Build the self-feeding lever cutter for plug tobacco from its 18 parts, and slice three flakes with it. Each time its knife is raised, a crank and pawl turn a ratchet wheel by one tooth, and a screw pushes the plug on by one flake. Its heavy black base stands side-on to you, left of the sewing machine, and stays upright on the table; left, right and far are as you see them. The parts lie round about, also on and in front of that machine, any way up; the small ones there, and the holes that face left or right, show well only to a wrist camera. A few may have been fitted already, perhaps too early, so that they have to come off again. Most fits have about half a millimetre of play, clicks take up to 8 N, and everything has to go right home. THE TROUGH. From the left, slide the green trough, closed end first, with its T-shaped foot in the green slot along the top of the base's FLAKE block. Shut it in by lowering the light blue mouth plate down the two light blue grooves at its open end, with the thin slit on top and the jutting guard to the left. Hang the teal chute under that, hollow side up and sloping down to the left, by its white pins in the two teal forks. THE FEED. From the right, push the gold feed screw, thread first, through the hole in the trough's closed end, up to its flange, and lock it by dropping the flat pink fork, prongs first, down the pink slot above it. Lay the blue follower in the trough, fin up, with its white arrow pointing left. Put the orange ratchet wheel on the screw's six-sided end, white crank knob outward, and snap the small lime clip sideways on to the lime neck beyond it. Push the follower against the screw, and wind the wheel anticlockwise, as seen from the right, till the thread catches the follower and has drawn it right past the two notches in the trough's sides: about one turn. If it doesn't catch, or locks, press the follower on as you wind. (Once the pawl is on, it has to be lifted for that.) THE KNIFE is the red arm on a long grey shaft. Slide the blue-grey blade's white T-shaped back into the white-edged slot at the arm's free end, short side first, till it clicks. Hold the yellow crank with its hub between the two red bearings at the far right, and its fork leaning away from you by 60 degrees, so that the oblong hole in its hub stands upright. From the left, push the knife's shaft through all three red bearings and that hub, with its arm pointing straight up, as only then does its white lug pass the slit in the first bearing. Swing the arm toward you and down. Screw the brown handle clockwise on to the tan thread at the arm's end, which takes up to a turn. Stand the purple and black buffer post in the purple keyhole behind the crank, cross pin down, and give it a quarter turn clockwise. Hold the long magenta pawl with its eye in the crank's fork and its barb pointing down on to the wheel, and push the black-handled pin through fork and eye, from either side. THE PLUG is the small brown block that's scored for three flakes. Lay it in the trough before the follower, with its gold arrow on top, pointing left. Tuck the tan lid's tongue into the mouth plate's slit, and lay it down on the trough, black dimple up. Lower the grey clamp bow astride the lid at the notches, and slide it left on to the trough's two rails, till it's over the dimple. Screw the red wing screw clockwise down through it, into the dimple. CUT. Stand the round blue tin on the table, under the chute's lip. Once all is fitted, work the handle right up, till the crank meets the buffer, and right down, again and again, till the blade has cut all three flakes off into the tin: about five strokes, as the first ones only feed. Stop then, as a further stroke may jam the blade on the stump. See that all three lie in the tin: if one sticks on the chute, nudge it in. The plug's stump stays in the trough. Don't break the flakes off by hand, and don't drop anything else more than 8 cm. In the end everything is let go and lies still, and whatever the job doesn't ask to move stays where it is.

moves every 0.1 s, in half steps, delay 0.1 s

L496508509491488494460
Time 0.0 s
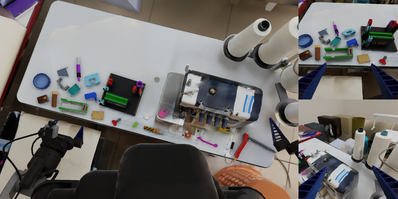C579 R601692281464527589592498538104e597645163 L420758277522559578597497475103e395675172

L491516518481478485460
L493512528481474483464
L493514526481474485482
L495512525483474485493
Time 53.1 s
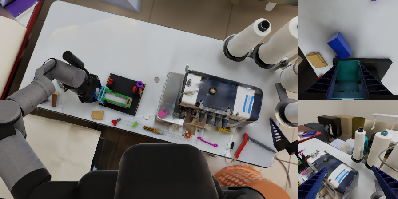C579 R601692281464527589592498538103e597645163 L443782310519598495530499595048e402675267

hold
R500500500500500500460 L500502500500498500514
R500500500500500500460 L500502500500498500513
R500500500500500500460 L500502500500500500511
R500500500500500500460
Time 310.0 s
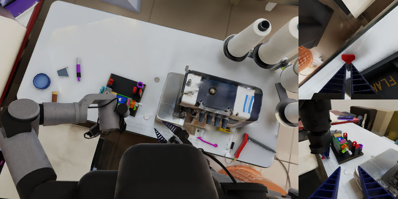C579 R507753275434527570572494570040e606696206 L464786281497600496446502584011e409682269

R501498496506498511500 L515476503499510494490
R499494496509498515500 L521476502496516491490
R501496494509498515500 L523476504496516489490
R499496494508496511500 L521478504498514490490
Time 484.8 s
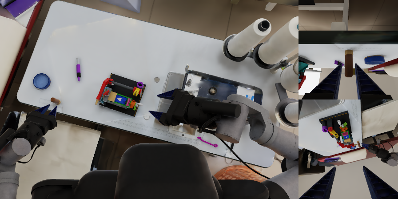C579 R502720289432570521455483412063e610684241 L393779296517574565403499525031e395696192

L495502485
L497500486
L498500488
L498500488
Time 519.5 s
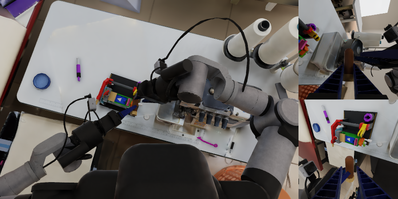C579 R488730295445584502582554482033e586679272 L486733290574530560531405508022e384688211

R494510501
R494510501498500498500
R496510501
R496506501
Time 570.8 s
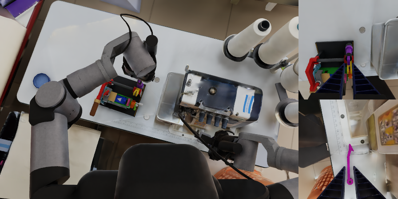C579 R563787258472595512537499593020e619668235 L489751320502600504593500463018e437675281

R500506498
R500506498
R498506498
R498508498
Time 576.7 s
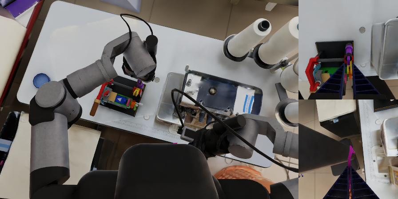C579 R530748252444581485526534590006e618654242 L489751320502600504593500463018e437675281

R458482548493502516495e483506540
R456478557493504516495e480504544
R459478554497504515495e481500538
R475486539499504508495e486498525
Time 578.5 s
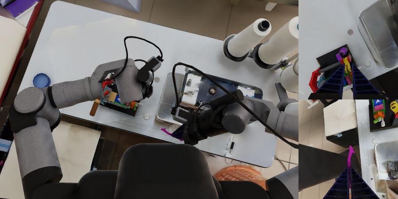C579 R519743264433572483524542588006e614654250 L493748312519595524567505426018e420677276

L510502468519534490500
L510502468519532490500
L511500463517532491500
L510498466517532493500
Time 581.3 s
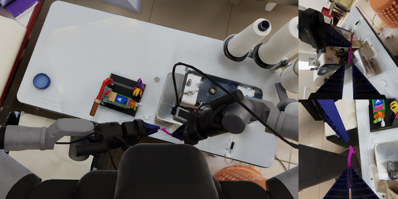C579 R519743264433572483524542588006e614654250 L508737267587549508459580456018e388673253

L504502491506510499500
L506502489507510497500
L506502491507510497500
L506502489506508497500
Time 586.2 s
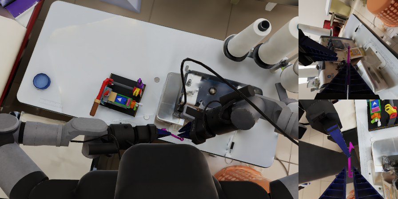C579 R525736265433572483524542587015e616649245 L519742264589545502458586470004e396682258

R517496503500506498508
R522512500499512494508
R524520496497516493505
R523518494497516493500
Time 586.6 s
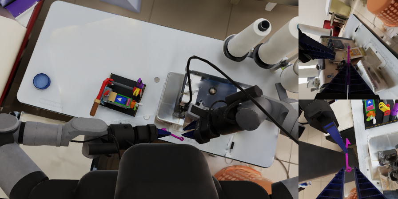C579 R529737266434574488532542585023e618646243 L519742264589545502458586470004e396682258

R515512493499510494500
R515514493499510494500
R519516494497514493500
R523518494497516493500
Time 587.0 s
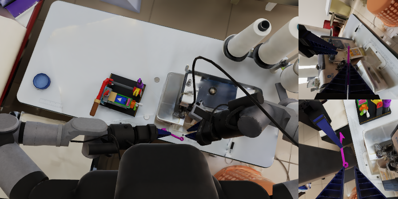C579 R533740265437577492540541582023e618645240 L519742264589545502458586470004e396682258

R523518494499516492500
R515512493499510494500
R515512491499510496500
R519516494499516494500
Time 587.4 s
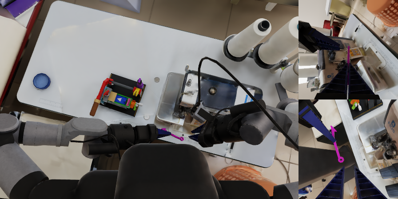C579 R537743265440580498551539577023e619643237 L519742264589545502458586470004e396682258

R525518491497516493500
R523516492497516493500
R515512493499512494500
R515512491499510496500
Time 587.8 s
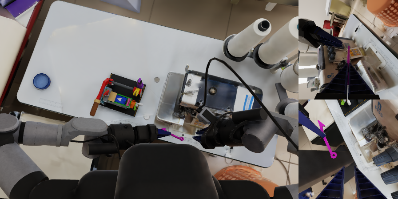C579 R541746264445583504561537570023e620642235 L519742264589545502458586470004e396682258

R519514492499514494500
R525518491499516492500
R522516490499516494500
R515510491499510496500
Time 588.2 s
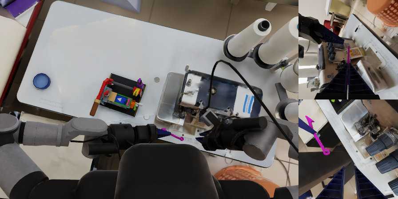C579 R546750263449586509570535562023e620641233 L519742264589545502458586470004e396682258

R515510491499510496500
R521514494499514496500
R524518489499516494500
R523518492501516494500
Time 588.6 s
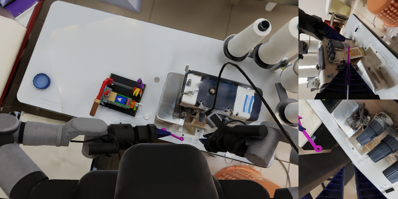C579 R550753262454587514577532555023e620641231 L519742264589545502458586470004e396682258

R515512491499512496500
R517514491500512498500
R521516494502514498500
R524518489501516496500
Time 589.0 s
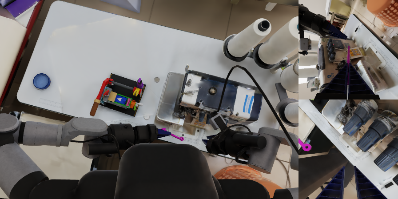C579 R554756261457588519583530548023e621641230 L519742264589545502458586470004e396682258

R523520492501516496500
R519516492502512498500
R519516494502512498500
R522518496504516497500
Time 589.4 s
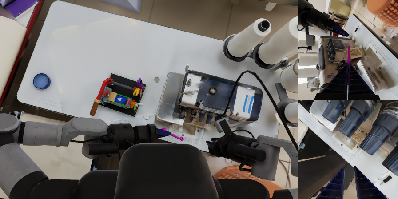C579 R558759260462589525588527539023e621642228 L519742264589545502458586470004e396682258

R523518494504516497500
R523518492502514498500
R521516494502512498500
R521516494503514495500
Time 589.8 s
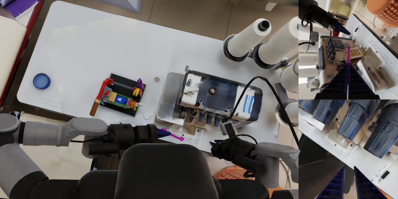C579 R562762259465589530592525531023e622643226 L519742264589545502458586470005e396682258

R523518494503516495500
R521518494504516497500
R526518495504516497500
R519514494504512497500
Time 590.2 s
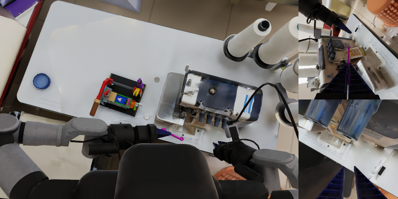C579 R567766258472588537596522520023e622646224 L519742264589545502458586470005e396682258

R519514494504512497500
R522516496504516497500
R528518495503518495500
R526516495504516497500
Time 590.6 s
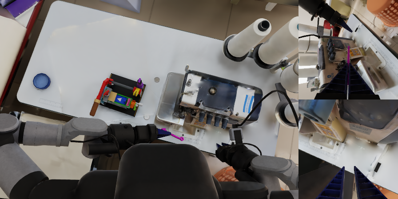C579 R572769257478588542598520510023e622649223 L519742264589545502458586470005e396682258

R520512496502512498500
R522514498502512498500
R522516498504516497500
R526516495505518495500
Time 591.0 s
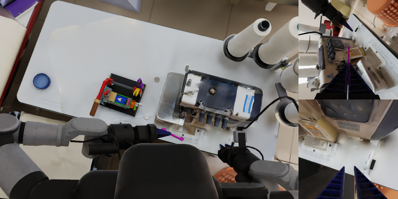C579 R576772256484587546598518500023e623651221 L519742264589545502458586470004e396682258

R524516496504518497500
R520512496502512498500
R518512499504510497500
R518512499504512497500
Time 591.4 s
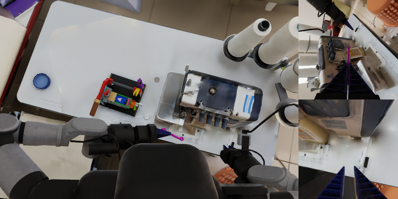C579 R580775255490587549598517491023e623655220 L519742264589545502458586470005e396682258

R520512496504514497500
R518510499504512497500
R516510497502510498500
R514508499504510497500
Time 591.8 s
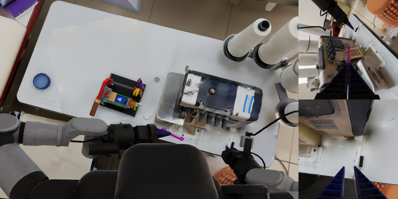C579 R584777254496586551597515483023e623658218 L519742264589545502458586470005e396682258

R512506500504508497500
R510506500502506498500
R511506502502506498500
R510506500502508500500
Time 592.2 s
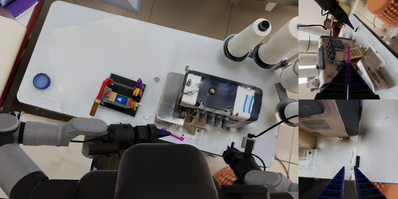C579 R586778254500585553597514478023e622660217 L519742264589545502458586470005e396682258

R510506498502508500500
R510504500
R508504501502504498500
R508502501502504498500
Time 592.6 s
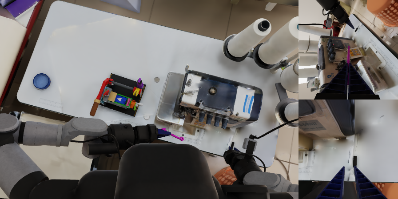C579 R588779254502585553596514474023e622661217 L519742264589545502458586470005e396682258

R506502499502504500500
R506504501502504500500
R506504501502504498500
R506502501502506498500
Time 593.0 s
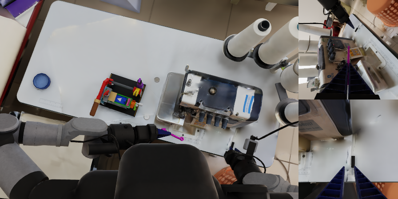C579 R588780253504584554595514472023e622662216 L519742264589545502458586470005e396682258

R506502501
R506504501500504500500
R506504501
R504502499502504500500
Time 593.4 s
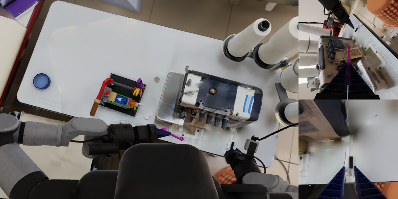C579 R590781253506584554594513470023e622663216 L519742264589545502458586470005e396682258

R506502499
R506504501502504500500
R504502501
hold
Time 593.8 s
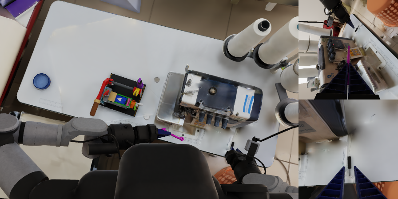C579 R590781253507584554594513468023e622664215 L519742264589545502458586470005e396682258

hold
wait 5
R501506504497500494500
R499510506492500489500
R494510511494500489500
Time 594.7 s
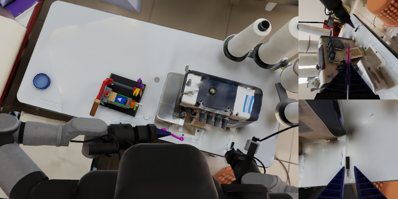C579 R591782253511585552594508467023e621666216 L519742264589545502458586470005e396682258

R494510511494500489500
R497508505495500493500
R497506507
R500508502498498498500
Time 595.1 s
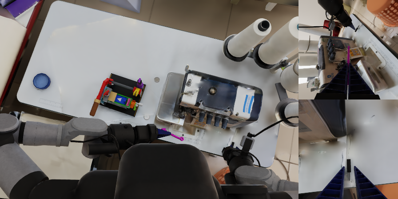C579 R591784255516585550594502466023e621669218 L519742264589545502458586470005e396682258

R501510504
R499508504498500498500
R498508502
R499506504500500498500
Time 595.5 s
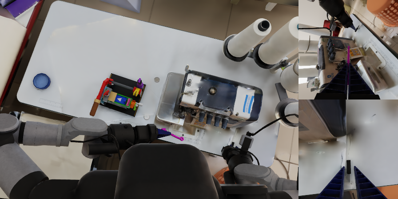C579 R591786255517586549594501467023e620671218 L519742264589545502458586470005e396682258

R501504504
R501504504
R500506502
R500506502
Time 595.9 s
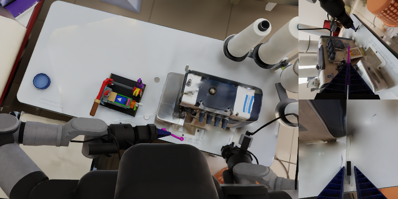C579 R591787256518586548594500466023e620672218 L519742264589545502458586470005e396682258

R499506504
R499506504
R499506504
R501506504
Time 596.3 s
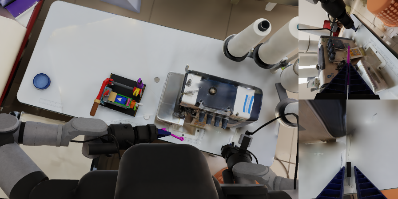C579 R591788256518586548594500466023e620673219 L519742264589545502458586470005e396682258

R499506504
R499504504
R499502504500498500477
R498500502500498500477
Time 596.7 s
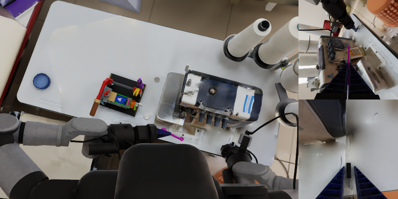C579 R592789257518586548594499467011e619673219 L519742264589545502458586470005e396682258

R498500502500500500489
R498500502500500500491
R498500502500500500491
R498500500500500500491
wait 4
R500488498
R500476498
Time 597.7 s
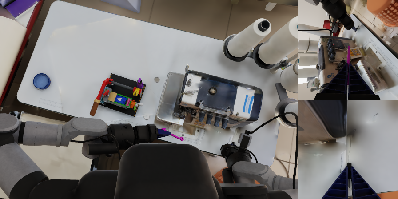C579 R591788257517586548594500467009e620673219 L519742264589545502458586470005e396682258

R502482500
R502482498
R503474495
R504482497
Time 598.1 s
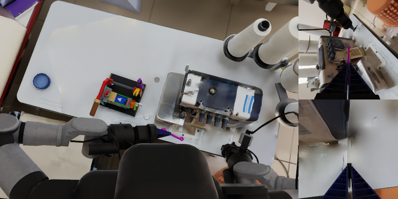C579 R591783257517586549594500467009e620670219 L519742264589545502458586470005e396682258

R502496498
hold
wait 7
L498494500485496495496
L496490501470494489496
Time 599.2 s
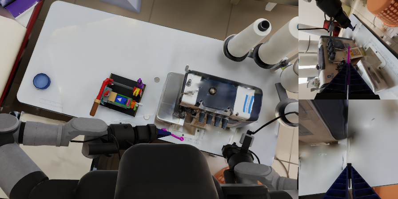C579 R591783256518586548594500467009e621669219 L519742264590544501459585468005e396682258

L494490503463494487496
L493490505465494486496
L493490505465494486496
L493492503463494487496
